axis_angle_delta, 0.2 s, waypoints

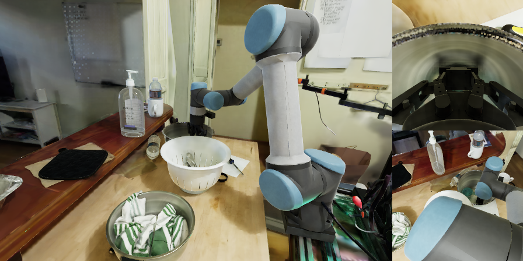R 464 -317 64, 0 0 -100, -77 64 0, 50. Camera 267 619 517, 19 -91 -38, -97 -23 4

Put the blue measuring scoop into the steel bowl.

position: 0.0 0.0 0.0; rotation: 0.01 0.48 -0.88 0.1; gripper: 7.5
